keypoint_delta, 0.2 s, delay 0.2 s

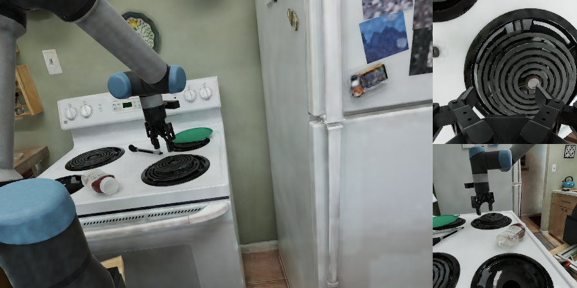R -240 347 949, 4 100 -4, 71 -6 -70, 81. Camera 420, -5 35 93, 99 14 0

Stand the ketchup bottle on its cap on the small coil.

R499488501496500504503500499
